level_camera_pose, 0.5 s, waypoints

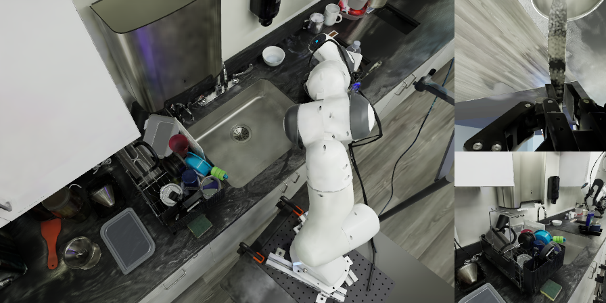R 552 1032 871, 70 71 10, -16 2 99, 13. Camera 1251, 0 89 45, 100 1 0
R638758468570571510484502599013

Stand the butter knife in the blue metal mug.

R634777470571569512483501599000
